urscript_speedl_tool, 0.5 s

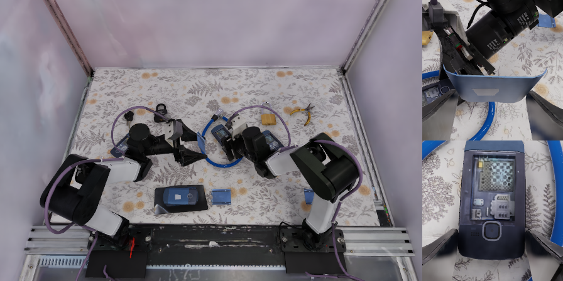R 56 918 523, -52 48 71, 80 -2 60, 58. L -42 776 431, 99 1 11, 11 -2 -99, 58. Camera 950, -2 86 50, 100 2 0

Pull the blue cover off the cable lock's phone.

speedl(in_tool([-0.001, -0.002, -0.001, 0.00, 0.01, 0.00]), a=5) # right
rq_move(206) # right
speedl(in_tool([0.002, 0.000, 0.000, 0.00, 0.00, 0.02]), a=5) # left
rq_move(201) # left
